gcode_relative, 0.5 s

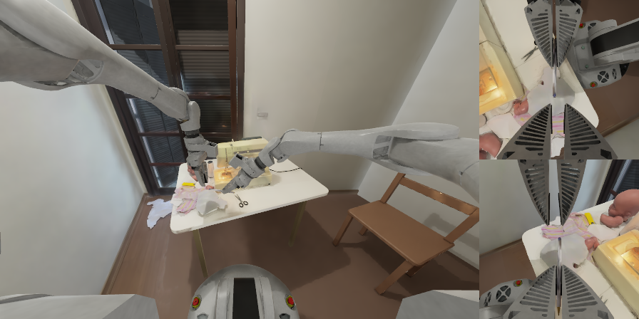R 403 95 142, 15 66 -74, 98 -22 1, 8. L 415 194 185, -1 -7 -100, -98 19 -1, 23. Base. Camera -125 24 592, 89 -1 -46, -1 -100 0

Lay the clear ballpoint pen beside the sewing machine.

T1 G91 G1 X17.2 Y-53.7 Z-17.1 A-0.1 B0.1 C-14.0 S0.0
T2 G91 G1 X0.1 Y0.3 Z0.3 A0.0 B0.0 C0.0 S23.9
